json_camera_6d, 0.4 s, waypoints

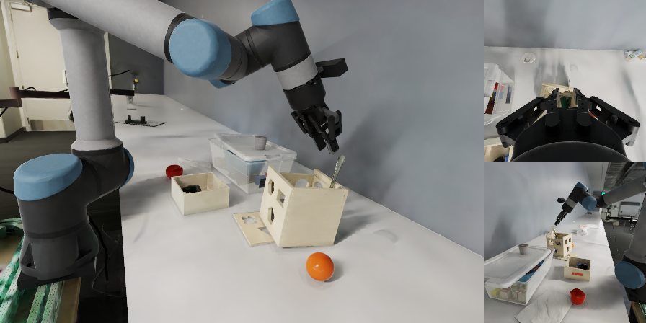R 186 -40 580, 47 78 42, 42 23 -88, 32. Camera 356, 8 -95 -30
{"arm": {"position": [0.186, -0.040, 0.580], "rotation": [0.781, -0.586, 0.215, 0.415, 0.231, -0.880], "gripper": 0.032}}

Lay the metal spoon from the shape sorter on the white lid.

{"arm": {"position": [0.192, -0.022, 0.563], "rotation": [0.650, -0.681, 0.337, 0.600, 0.187, -0.778], "gripper": 0.032}}
